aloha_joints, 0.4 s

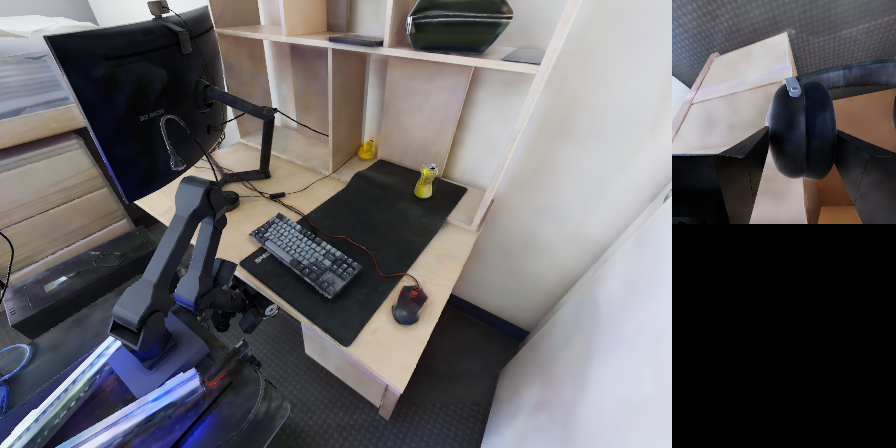R joints 11 148 15 75 15 -155, 254 6 -131, 57 -15 -81, 30 95 4, 45. Camera -6 -467 618, 63 42 -65, 56 -83 0
[0.200, 2.578, 0.265, 1.315, 0.258, -2.704, 0.53]

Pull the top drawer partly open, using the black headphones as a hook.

[0.108, 2.606, 0.279, 1.265, 0.216, -2.450, 0.02]
